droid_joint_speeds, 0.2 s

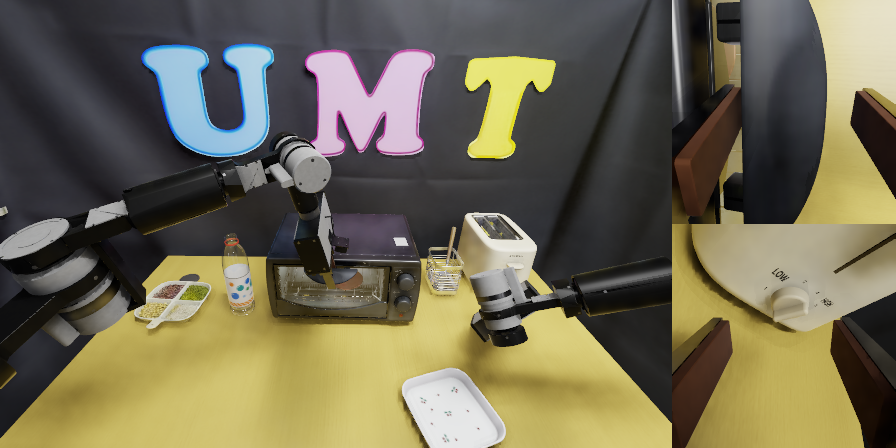R joints 6 77 -30 -90 34 90 68, 742 -417 61, 79 -46 -40, -2 -68 73, 42. L joints -13 103 -8 -51 -92 85 28, 679 11 180, 19 -22 -96, -98 4 -21, 44. Torso joints 440. Base. Camera 122 2 582, 89 0 -45, 0 -100 0

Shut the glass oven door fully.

[-0.03, -0.04, -0.02, 0.08, -0.05, -0.11, -0.02, 0.47, -0.06, 0.02, -0.03, 0.00, -0.02, 0.04, -0.04, 0.39, 0.000, 0.000, 0.000, 0.00]
